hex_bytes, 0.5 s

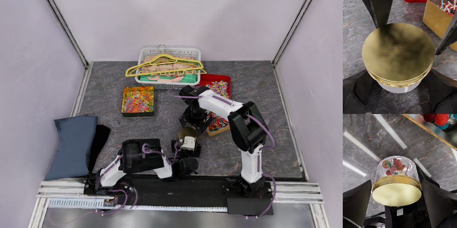R 58 927 445, 2 100 1, 79 -1 -61, 79. L 36 966 404, 15 14 98, 99 1 -16, 80. Camera 989, -4 87 50, 100 4 0

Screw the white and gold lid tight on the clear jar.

8188057FC8007FF80619F8007FB80080B802801341
